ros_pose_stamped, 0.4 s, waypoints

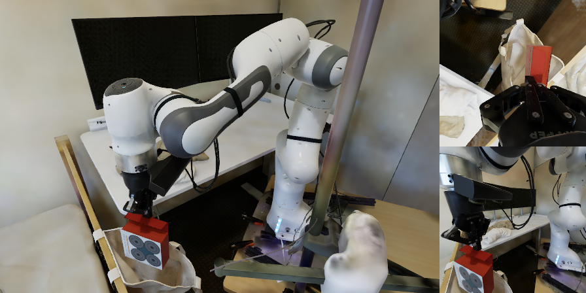R 305 421 136, 4 -3 -100, -10 99 -3, 2. Camera -54 761 609, 35 -79 -51, -91 -41 0
pose: {position: {x: 0.3046, y: 0.4210, z: 0.1359}, orientation: {x: -0.051, y: 0.998, z: -0.015, w: 0.020}}
gripper: {position: 0.0021}

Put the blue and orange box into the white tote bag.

pose: {position: {x: 0.3048, y: 0.4232, z: 0.0679}, orientation: {x: -0.052, y: 0.998, z: -0.030, w: 0.027}}
gripper: {position: 0.0000}
